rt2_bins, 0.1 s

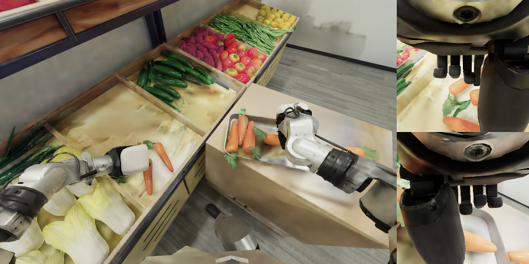R 367 -257 386, -2 -15 -99, 99 -17 0, 65, tips -29 71 188, -27 151 197, -32 92 126, -46 99 117, -68 102 119. L 291 280 329, 5 25 -97, -24 94 23, 71, tips -66 -64 183, -69 -151 190, -57 -90 120, -69 -97 107, -91 -102 104. Camera 77 22 830, 58 3 -81, 0 -100 -4

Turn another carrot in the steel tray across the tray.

0 128 129 125 128 128 128 63 128 128 128 128 128 128 128 128 128 128 128 128 128 128 128 128 128 128 128 128 128 78 128 128 128 128 128 128 128 128 128 128 128 128 128 128 128
